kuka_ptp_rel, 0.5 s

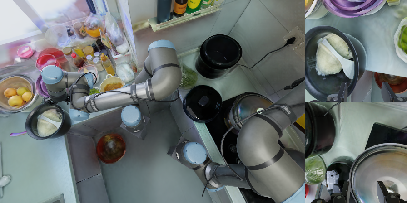R joints -115 -101 -73 -101 115 -9, 489 -465 375, 13 40 -91, -28 -86 -42, 43. L joints 39 -62 -129 -55 93 74, -148 584 258, -27 29 -92, 76 -51 -39, 52. Camera -116 -6 1060, 29 17 -94, 50 -87 0

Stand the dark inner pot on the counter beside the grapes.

END
